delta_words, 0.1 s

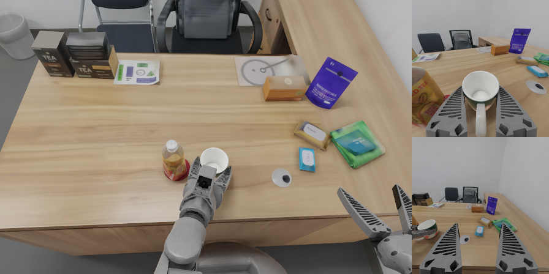R 400 527 181, -4 35 93, 100 -3 6, 119. L 62 710 319, 24 53 81, 96 0 -29, 94. Camera 773, 5 86 51, 100 -6 0

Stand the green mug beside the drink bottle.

L right 4 down 2 away 5 tipaway 0 close 41
